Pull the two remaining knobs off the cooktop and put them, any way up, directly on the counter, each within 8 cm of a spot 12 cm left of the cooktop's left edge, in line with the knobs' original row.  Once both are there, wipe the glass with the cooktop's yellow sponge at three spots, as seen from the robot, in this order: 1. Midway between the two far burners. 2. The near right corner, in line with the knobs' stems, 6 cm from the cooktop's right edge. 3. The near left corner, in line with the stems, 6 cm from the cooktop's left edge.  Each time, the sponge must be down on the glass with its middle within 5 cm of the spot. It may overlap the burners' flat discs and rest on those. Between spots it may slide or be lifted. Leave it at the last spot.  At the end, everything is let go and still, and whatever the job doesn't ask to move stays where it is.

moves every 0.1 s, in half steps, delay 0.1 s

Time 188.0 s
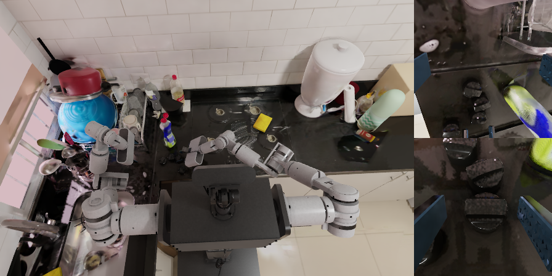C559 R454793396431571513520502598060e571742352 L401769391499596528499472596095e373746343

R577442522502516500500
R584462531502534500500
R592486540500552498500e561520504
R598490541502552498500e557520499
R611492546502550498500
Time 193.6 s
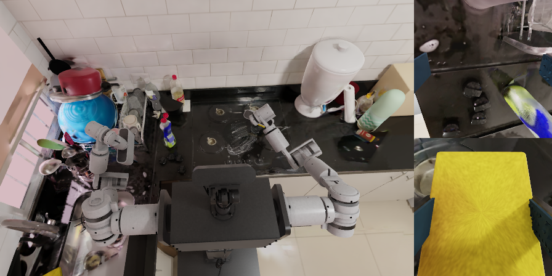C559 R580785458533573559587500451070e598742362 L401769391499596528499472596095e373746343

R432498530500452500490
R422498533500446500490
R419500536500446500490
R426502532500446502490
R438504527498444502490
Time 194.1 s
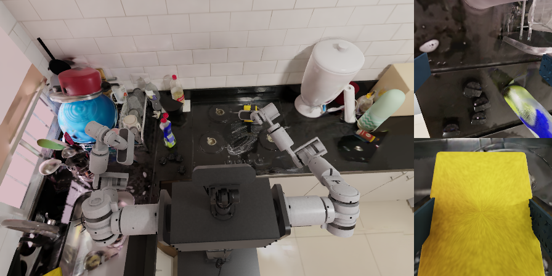C559 R560785467502574568600500497070e602741363 L401769391499596528499472596095e373746343

R443518526498468502490
R444530528500494502490
R457524519
R471516509
R488510504
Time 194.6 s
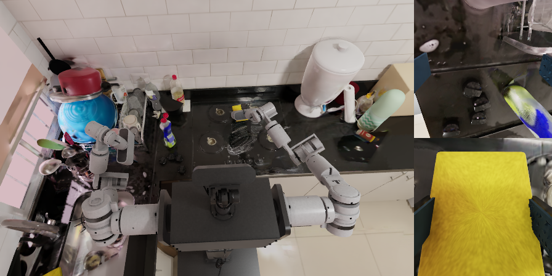C559 R546791472488574566599501517070e599738365 L401769391499596528499472596095e373746343

hold
hold
hold
R500512500
R500526500
R500534502
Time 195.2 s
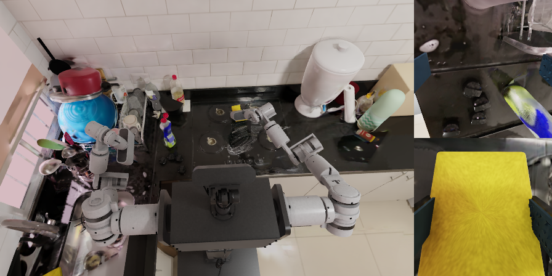C559 R546793473488574567599500517070e597738365 L401769391499596528499472596095e373746343

R499540504
R496524515
R494506525
R494500525
R494498525
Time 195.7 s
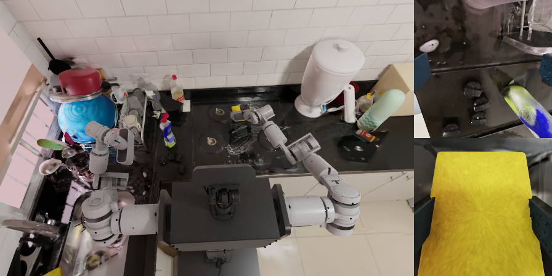C559 R546798478489573567599500517070e593735366 L401769391499596528499472596095e373746343

R494498525
R492498526
R496482513
R498464498
R511448478
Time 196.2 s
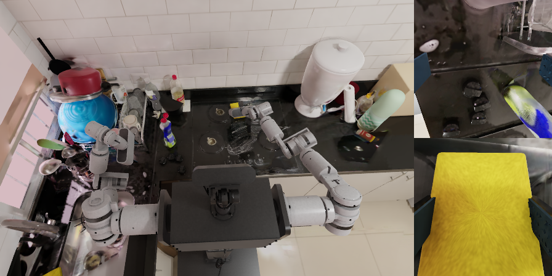C559 R544795483488573567599500517069e589729369 L401769391499596528499472596095e373746343

R518432463
R532456448500482498490
R543480440500466498490
R562496421498460500490
R574506407498454500490
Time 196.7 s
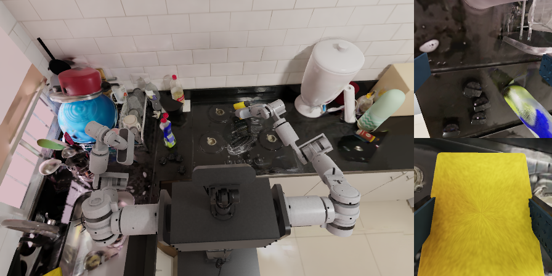C559 R549784472480573565595500530069e607737366 L401769391499596528499472596095e373746343

R577506402498454500490
R577506402498456500490
R577506402498456500490
R577504402498454500490
R575502400498454502490
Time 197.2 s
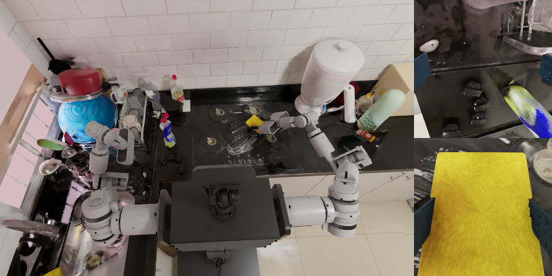C559 R568785445453574549572500570069e645740352 L401769391499596528499472596095e373746343

R575502400498456502490
R575504400498456500490
R575502400498454500490
R573502401498454500490
R571502403498454500490
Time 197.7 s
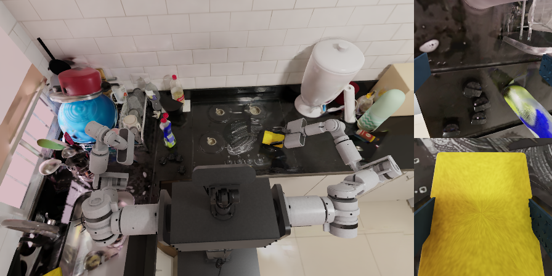C559 R588785418436573523533499595069e665734337 L401769391499596528499472596095e373746343

R561514415498460500490
R553526428498468500490
R543546440498484500490
R535564452
R515556469
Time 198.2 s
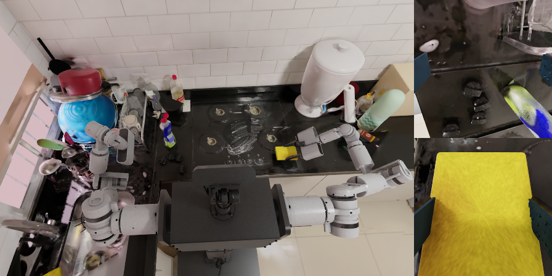C559 R604792395432573500500500600069e671732330 L401769391499596528499472596095e373746343

R496540487
R483518497
R475504498
R474500500
R474500500
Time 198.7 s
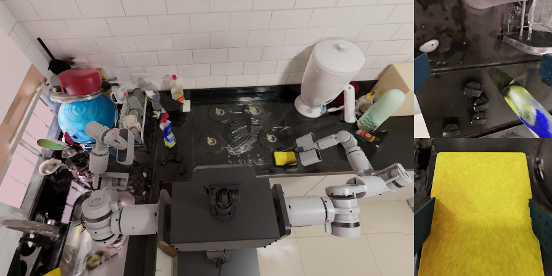C559 R603798393432573501501500600070e672734326 L401769391499596528499472596095e373746343

R470498501
R465496500
R455470499
R445446499
R417450500
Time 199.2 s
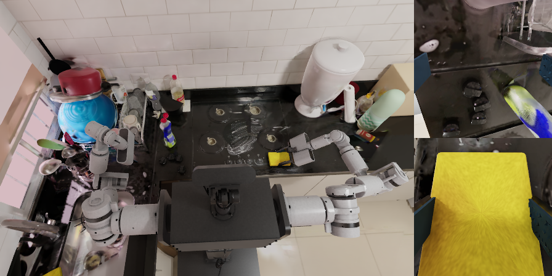C559 R594797391433574499501502600070e670736328 L401769391499596528499472596095e373746343

R392458500
R378476496
R369494493
R367498494
R366498496
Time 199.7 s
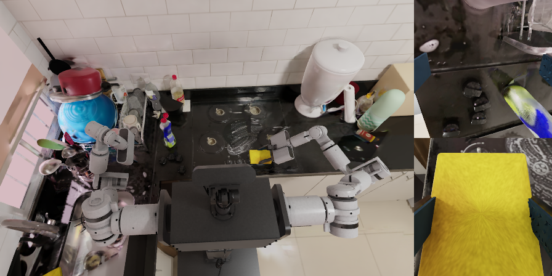C559 R562788391432574500501501600069e657742338 L401769391499596528499472596095e373746343

R365498494
R367496494
R363496492
R363496492
R371506493
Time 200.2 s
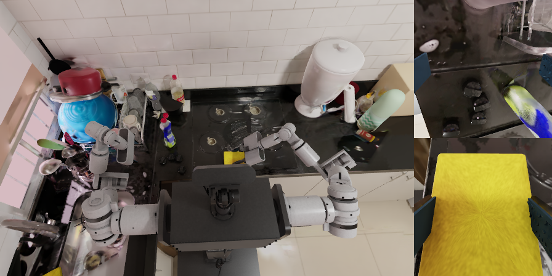C559 R526788389433574500501501600069e632750349 L401769391499596528499472596095e373746343

R375516494
R404538496
R429552498
R453542498
R465524498
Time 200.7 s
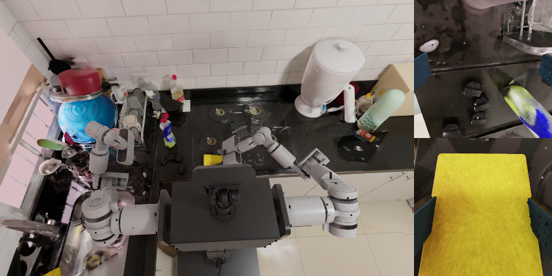C559 R500797389433574500501501600069e610754352 L401769391499596528499472596095e373746343

R471510497
R473502498
R473500498
R472500501
R476500500
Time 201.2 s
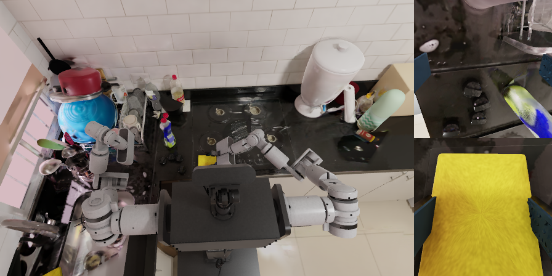C559 R492798389432573501501500600069e603754351 L401769391499596528499472596095e373746343

R477498498
R488500500
hold
hold
hold
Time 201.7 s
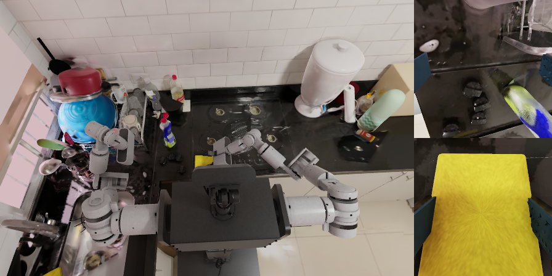C559 R488798389432573500501500600070e599754352 L401769391499596528499472596095e373746343

R500500500500500500526
R500500500500500500526
R500500500500500500516
hold
hold
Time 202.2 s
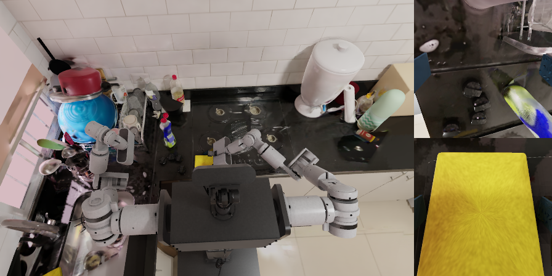C559 R488798389432573500501500600094e599754352 L401769391499596528499472596095e373746343

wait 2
R504490499
R506478499
R512450500
R518426501
R521418503
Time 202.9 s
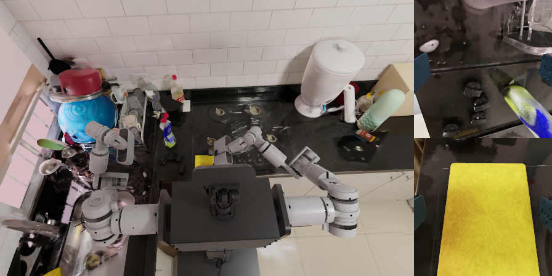C559 R490791388432574500500501600094e600752354 L401769391499596528499472596095e373746343

R520420501
R514444502
R509466503
R504484499
R502496500
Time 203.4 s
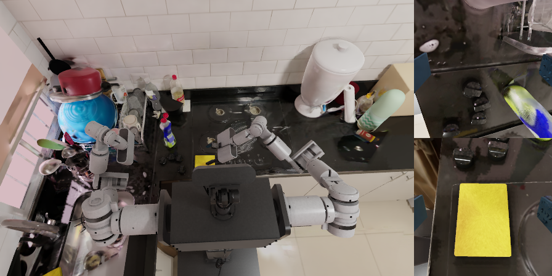C559 R494776389432573500501500600094e603747359 L401769391499596528499472596095e373746343

hold
hold
hold
hold
hold
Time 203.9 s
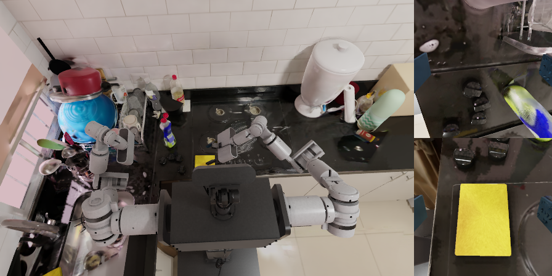C559 R494776389432573500501500600094e603746359 L401769391499596528499472596095e373746343

hold
hold
hold
hold
hold
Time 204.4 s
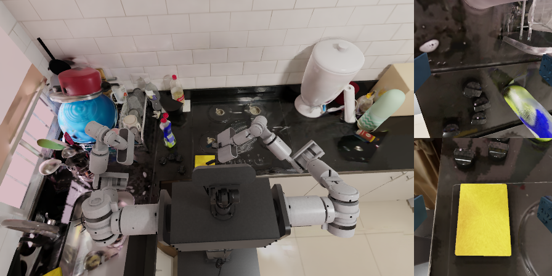C559 R494776388432573500501500600094e603746359 L401769391499596528499472596095e373746343

hold
hold
hold
hold
hold
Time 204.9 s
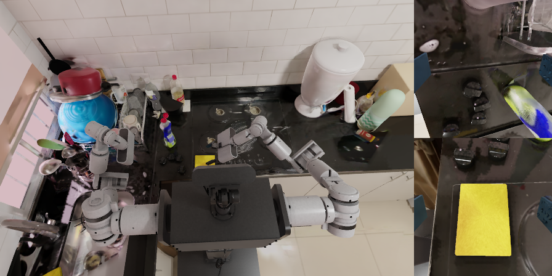C559 R494776388432573500501500600094e603746359 L401769391499596528499472596095e373746343

done
